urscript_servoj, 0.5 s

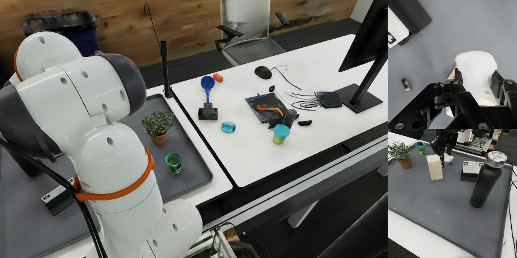R joints 9 10 4 -121 -3 131 120, 560 124 175, 0 0 -100, 96 -28 0, 39. Camera -203 -9 892, 61 -30 -73, -44 -90 0
servoj([0.1531, 0.1739, 0.0728, -2.1044, -0.0484, 2.2934, 2.0980])
rq_move(143)

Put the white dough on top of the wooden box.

servoj([0.0616, 0.1248, 0.0212, -2.2103, -0.0361, 2.3538, 1.9533])
rq_move(255)
